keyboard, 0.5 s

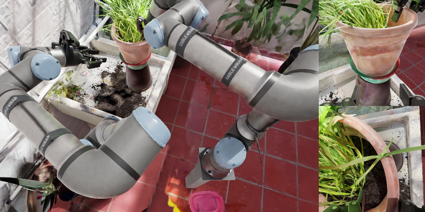R -61 570 660, -34 93 16, 85 37 -38, 44. L -265 592 584, 65 53 55, 65 0 -76, 61. Camera 1080, -1 88 48, 100 1 0

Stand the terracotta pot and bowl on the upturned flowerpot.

R> d35 r67 s17 L> x1
